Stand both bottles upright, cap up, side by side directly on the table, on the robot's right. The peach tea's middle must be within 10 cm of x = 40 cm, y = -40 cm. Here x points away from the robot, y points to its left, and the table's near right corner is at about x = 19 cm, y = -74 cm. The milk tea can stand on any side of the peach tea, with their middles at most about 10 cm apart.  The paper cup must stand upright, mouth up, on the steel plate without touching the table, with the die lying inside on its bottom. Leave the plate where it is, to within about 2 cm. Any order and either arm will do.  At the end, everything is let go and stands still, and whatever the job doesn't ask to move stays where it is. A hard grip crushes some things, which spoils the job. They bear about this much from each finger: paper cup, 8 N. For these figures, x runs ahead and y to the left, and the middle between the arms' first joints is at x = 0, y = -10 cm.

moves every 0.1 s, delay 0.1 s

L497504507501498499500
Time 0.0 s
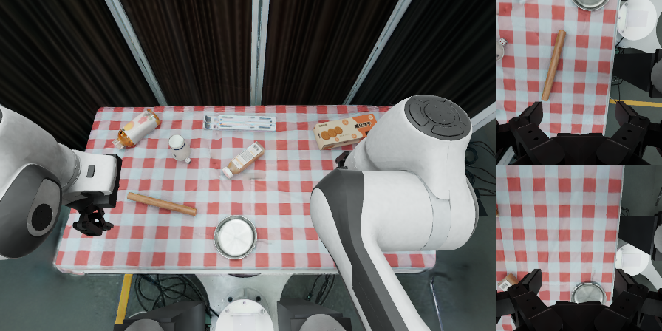C567 R552649294499600500500500400085e554565175 L425650291502600498505498400085e428565173

L494509514501496498500
L490516523501495496500
L489518529502494495500
L489515528502494495500
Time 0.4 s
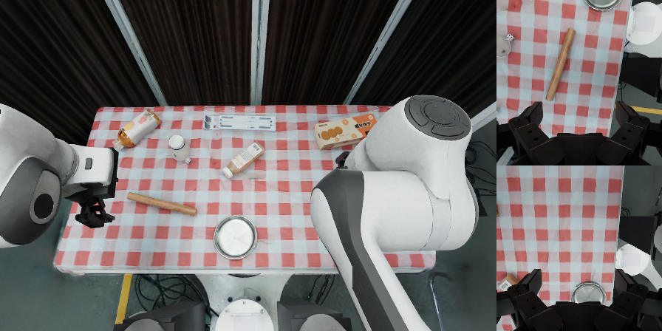C567 R552649294499600500500500400085e554565175 L423655297505600500511500401085e428562180

L489514527502494495500
L489514528502494495500
L487516531502493495500
L492510519501496497500
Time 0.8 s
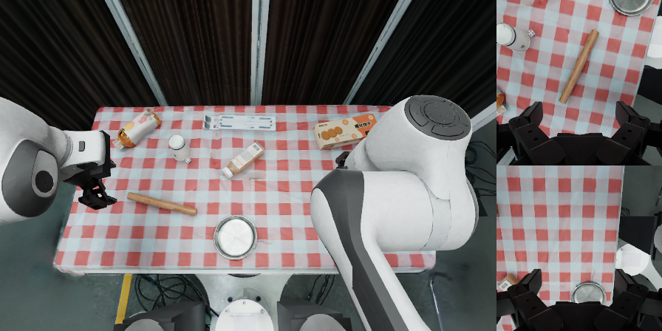C567 R552649294499600500500500400085e554565175 L418660308511599504519502402085e426559191

L493508519502496497500
L491510523502494496500
L486518531502493495500
L492513521501497497500
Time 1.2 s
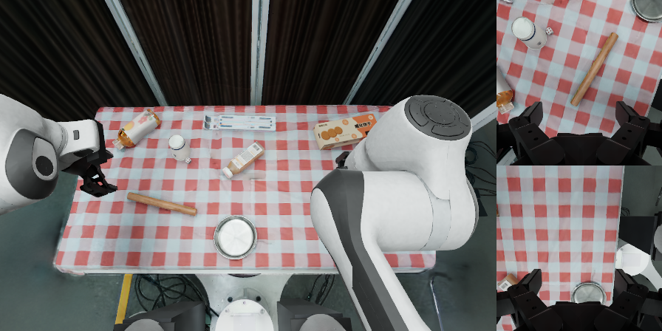C567 R552649294499600500500500400085e554565175 L414664316516598508528504404085e425557202

L494508519502497497500
L491508522502494496500
L485517531502492495500
L492514521501496497500
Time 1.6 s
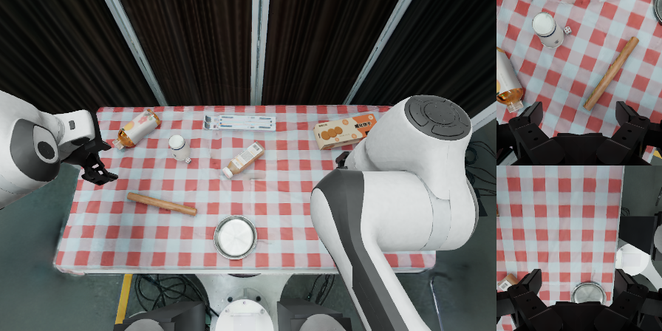C567 R552649294499600500500500400085e554565175 L409670327521597512537504407085e423557214

L494509520502497497500
L491509522503494495500
L485517531503493495500
L492514521501497497500
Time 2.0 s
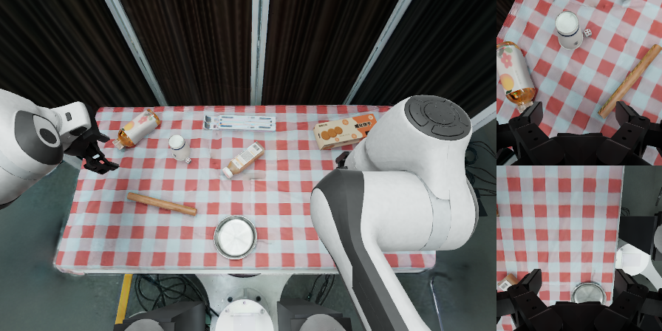C567 R552649294499600500500500400085e554565175 L405675337525595517544504410085e422559226

L494509520501496497500
L491509523502494495500
L486519530502493495500
L492515521501496497500
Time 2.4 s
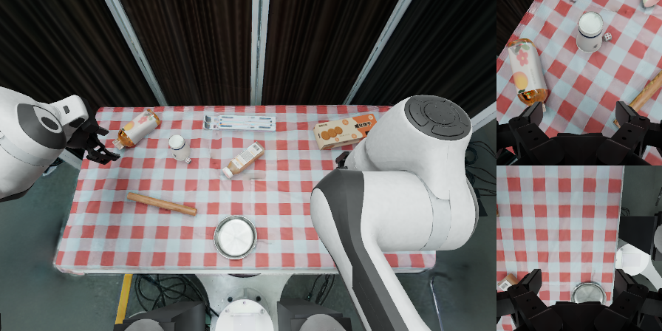C567 R552649294499600500500500400085e554565175 L402679345528594521550504414085e422561235

L495510520502496497500
L492510523503494496500
L487520530503493495500
L493516520501497497500
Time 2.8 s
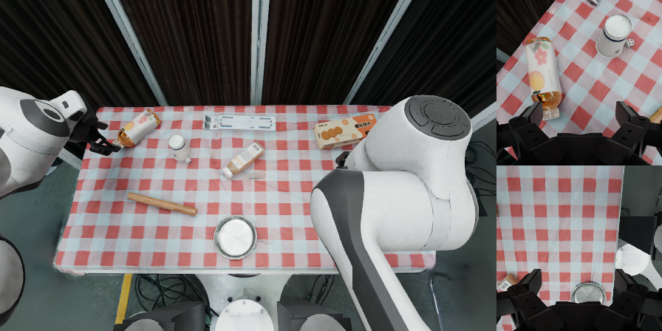C567 R552649294499600500500500400085e554565175 L397686355531591526558503419085e420566246

L496512519502497497500
L494512522502494496500
L489523529502493495500
L494518520501496497500
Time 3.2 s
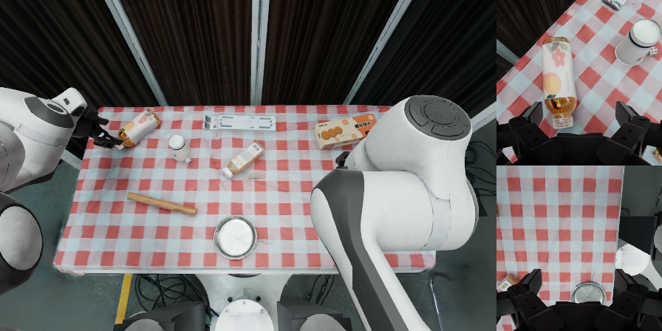C567 R552649294499600500500500400085e554565175 L394693364534589531564502424085e418572255

L498512515502497497500
L500511512502496497500
L498518514502495497500
L499518513502496498500
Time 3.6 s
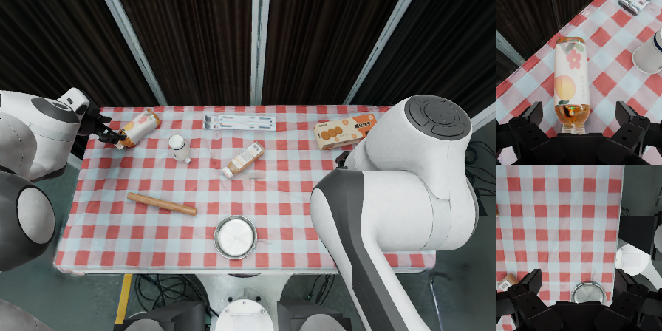C567 R552649294499600500500500400085e554565175 L393699370536587534569500428085e416578262

L500510511502498498500
L499505506
L499506504500499499500
L502507503
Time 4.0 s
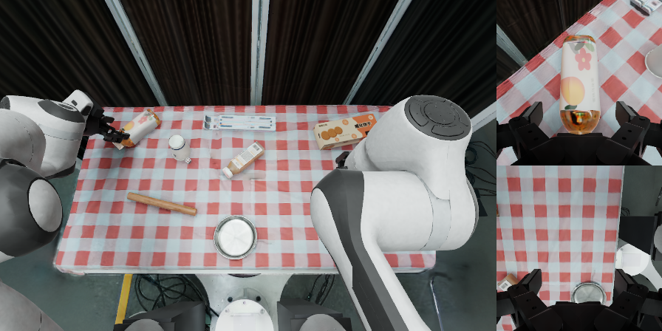C567 R552649294499600500500500400085e554565175 L392703374536586537571500430085e414581266

L503508504
L502508504
L501508503
L501506503501499499500
